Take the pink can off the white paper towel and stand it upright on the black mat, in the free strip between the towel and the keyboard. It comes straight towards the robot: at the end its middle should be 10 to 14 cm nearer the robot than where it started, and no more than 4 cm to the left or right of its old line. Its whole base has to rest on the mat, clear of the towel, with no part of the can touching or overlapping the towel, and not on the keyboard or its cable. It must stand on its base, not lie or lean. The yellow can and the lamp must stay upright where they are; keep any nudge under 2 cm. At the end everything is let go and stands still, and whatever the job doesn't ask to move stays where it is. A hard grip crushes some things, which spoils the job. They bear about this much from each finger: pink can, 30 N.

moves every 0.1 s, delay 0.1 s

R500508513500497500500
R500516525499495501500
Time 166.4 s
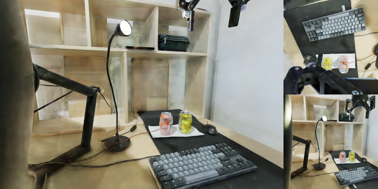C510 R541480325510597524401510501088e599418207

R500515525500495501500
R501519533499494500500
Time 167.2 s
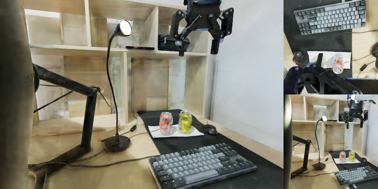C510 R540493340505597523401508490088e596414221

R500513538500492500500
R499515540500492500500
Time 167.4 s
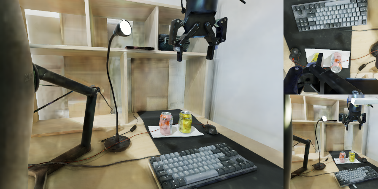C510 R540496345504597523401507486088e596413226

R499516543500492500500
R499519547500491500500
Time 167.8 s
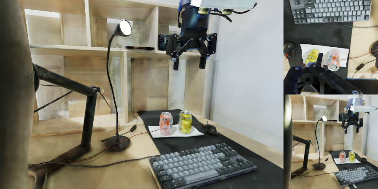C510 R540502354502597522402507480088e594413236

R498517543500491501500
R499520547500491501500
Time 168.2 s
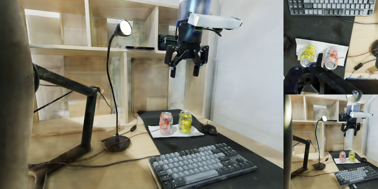C510 R540508364499598521404505473088e593413247

R498519543501491500500
R498522547501491501500
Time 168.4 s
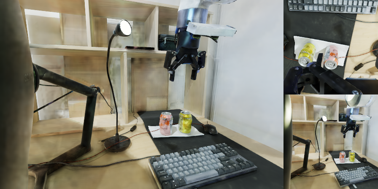C510 R540511368498598521405505470088e593414252

R499517539501493500500
R499519540500492500500
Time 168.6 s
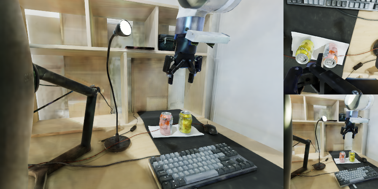C510 R539515373497598521406504467088e593415257

R499520543501491500500
R498523547501490501500
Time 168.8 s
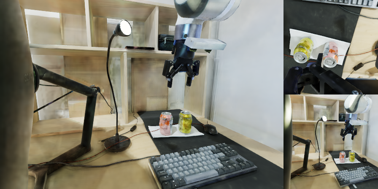C510 R539518377496598520407504464088e592417262

R499518539501493501500
R499521540501493501500
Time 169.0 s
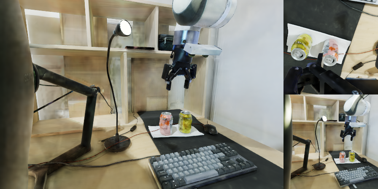C510 R539520381495598520408503461088e592418266

R499523542501492500500
R499526546501490500500
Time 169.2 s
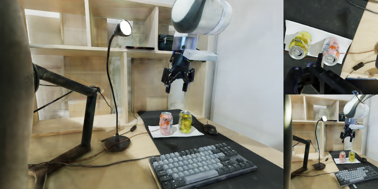C510 R539525386494598519410502458088e592421272

R499520539501492500500
R499523540501492501500
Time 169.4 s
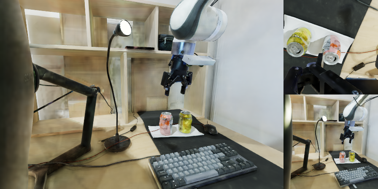C510 R539529391493598518411502454088e592424277

R499525541501492501500
R499526543501491501500
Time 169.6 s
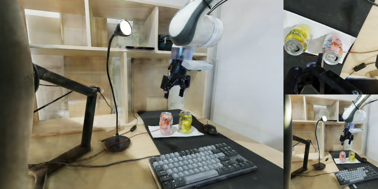C510 R539533395491598518413501451088e592427282

R499522538501493500500
R499521535501493500500
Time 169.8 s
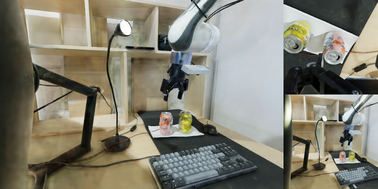C510 R539537399490598517415500448088e592430286

R498518531502494500500
R499515528502494500500
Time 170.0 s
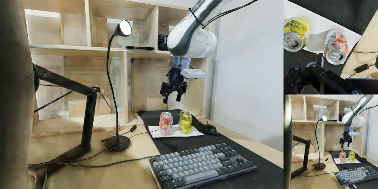C510 R538540402490598516416500446088e591433290

R500513526502495500500
R501510523502495500500
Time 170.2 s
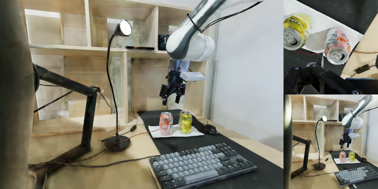C510 R538543405489598516417500444088e591436293

R501508521502496500500
R501506519502496500500
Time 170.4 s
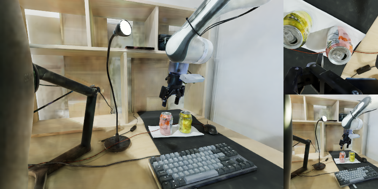C510 R538545406488598516418499443088e591438295

R501506518502497500500
R501506518502497500500
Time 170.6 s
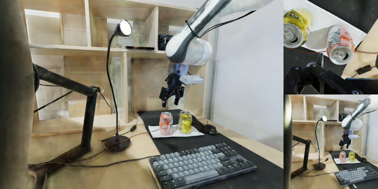C510 R538546408488598515419499442088e591439296

R501506517502497500500
R501504515502497500500
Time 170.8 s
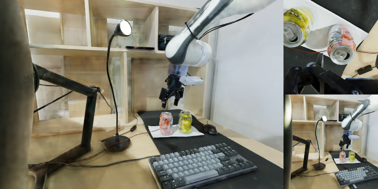C510 R538547409488598515419499441088e591440297

R501501513502497499500
R501499512
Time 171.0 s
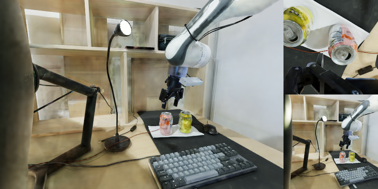C510 R538548409487598515419499441088e591441298

R501498511
R501498510
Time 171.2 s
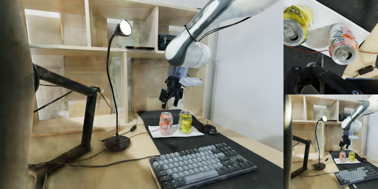C510 R538548410487598515420499441088e591441298

R501498509
R501499507
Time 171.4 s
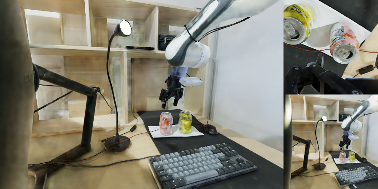C510 R538548411488598516420500440088e591442298

R500500504
hold
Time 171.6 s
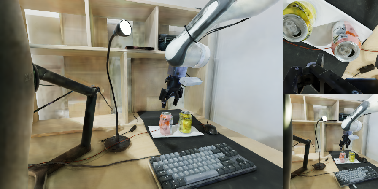C510 R538548412488598517420500439088e591442299

hold
hold
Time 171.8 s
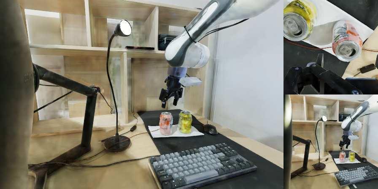C510 R538548413488598517421501439088e591443299

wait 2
R498509498
R496518498499498500500
R494532499499497500500
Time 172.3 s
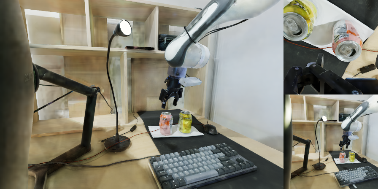C510 R538549412488598517421501439088e591443300

R492542502500496501500
R492537505501496501500
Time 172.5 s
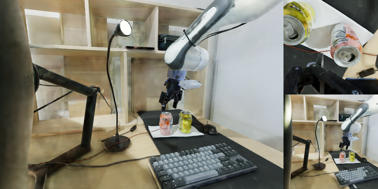C510 R538553411488598515422500438088e591445301

R492537508502496501500
R492533509502496501500
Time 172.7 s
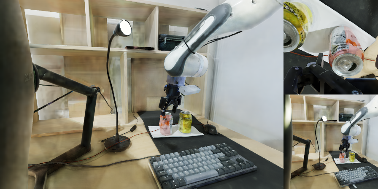C510 R537558411488598514423499436088e591447303

R492529510502497501500
R493519509502498501500
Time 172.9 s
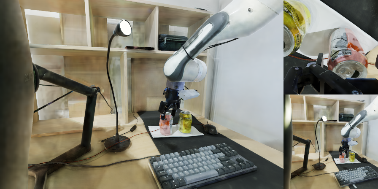C510 R536564412487598514425499434088e590451305

R494510508
R496502507
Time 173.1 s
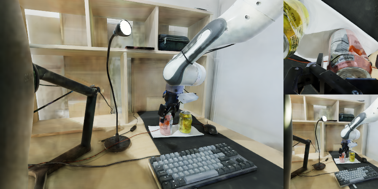C510 R536568412487598513425499434088e590453306

R496499505
R497498504
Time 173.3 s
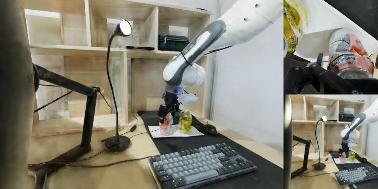C510 R536568413486598514425499433088e590454307

R498500502
R499501501501500500478
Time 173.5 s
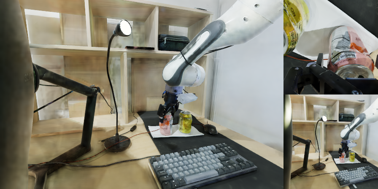C510 R535568413486598514426499433088e590454307

R501502501501500499478
R502502500501500499481
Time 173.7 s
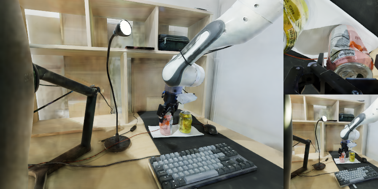C510 R534568414486598515426499433081e590454307

R502501500500500499490
hold
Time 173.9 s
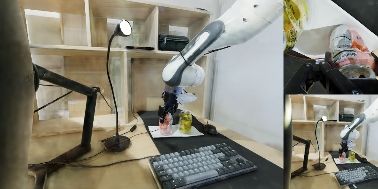C510 R534568414486598516426500433067e589454307

R502501499
R501501499
R501500499
R502500499
R502500499
R502500499
R501494499
R501488499
R502480495
R502471492
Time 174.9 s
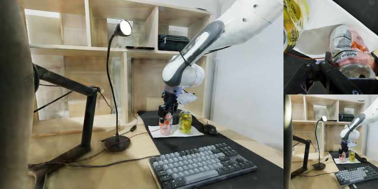C510 R535568414486598516426500433067e589454307

R502473491
R502479489
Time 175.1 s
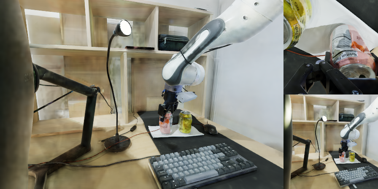C510 R535565415486598517426501433067e589453306

R501487488
R501492487
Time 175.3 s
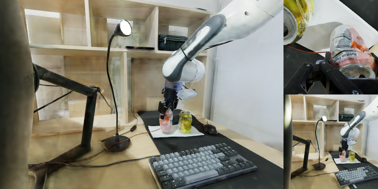C510 R535562416487598517426502433067e589452305

R501494487
R501494488
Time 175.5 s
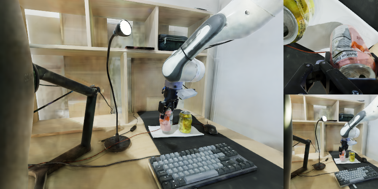C510 R535562415487598517426502433067e589451305

R500493490
R500494492
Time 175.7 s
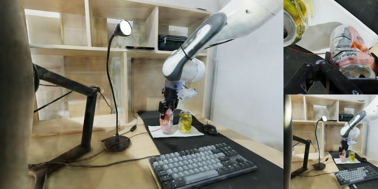C510 R535562414487598516426502433067e590451305

R499496495
R499498497
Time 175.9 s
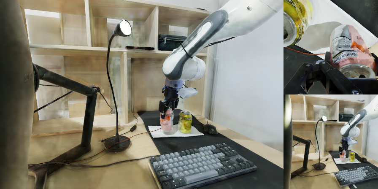C510 R535561413488598516426502432067e590449304

hold
hold
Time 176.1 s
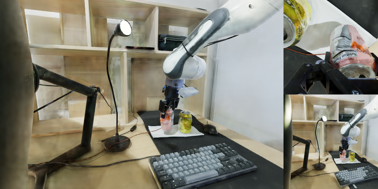C510 R535560412487598515426501433067e590449304

R499501501
R499501502
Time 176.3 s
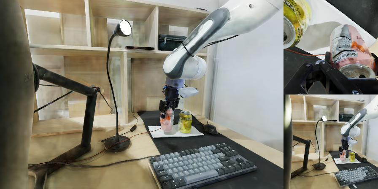C510 R535560412487598515426500433067e590449304

R499501502
R499501502
R499501502
R499501502
R499501502
R499501502
R499501502
R499501502
R499501502
R499501502
R499501502
R502500491
R505500480
R509499466
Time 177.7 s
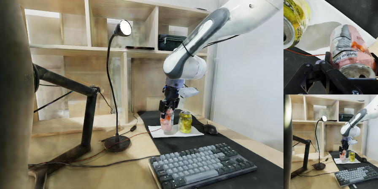C510 R535561411487598515426500433067e590448304

R514496455
R518492447
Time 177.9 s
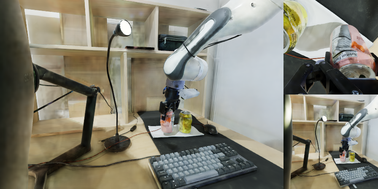C510 R536562408486598514426499433067e591447302

R516490455
R518492453
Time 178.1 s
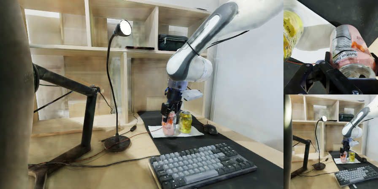C510 R537562402486598514426499433067e592443300

R518495451
R519498446
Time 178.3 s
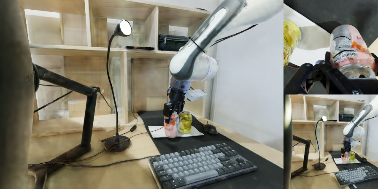C510 R539562397486598513426499433067e593439297

R516509457
R513518470
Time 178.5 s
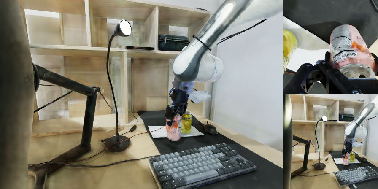C510 R540563391486598513426499433067e594436294

R509519484
R507516493
